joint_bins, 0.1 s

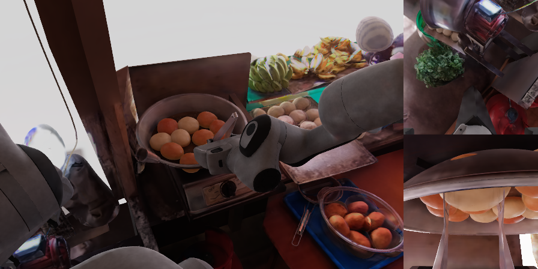R joints 59 11 -18 -128 -126 145 11, 501 71 261, 92 15 -36, -17 99 -2, 53. L joints 32 -59 15 -153 13 95 35, 154 512 408, 0 -1 -100, 75 -66 0, 78. Camera -242 279 983, 72 -15 -67, -20 -98 0

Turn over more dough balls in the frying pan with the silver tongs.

128 128 128 128 128 128 128 219 128 128 128 128 128 128 128 255
